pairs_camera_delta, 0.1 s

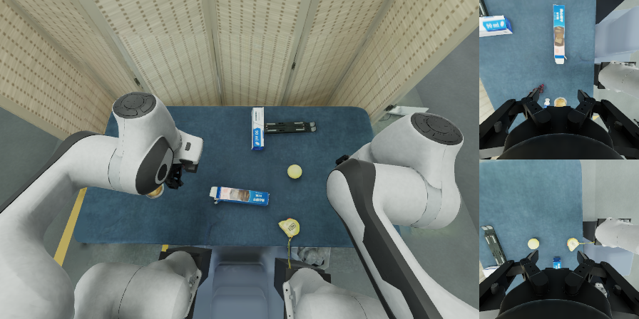R 288 89 587, -2 42 91, -14 90 -42, 85. L -181 35 628, -2 39 92, -14 91 -39, 85. Camera 874, -1 -38 -93

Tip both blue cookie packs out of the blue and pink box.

L: position x=+39 y=+23 z=+34 rotation rx=-0.4 ry=+0.1 rz=-0.9
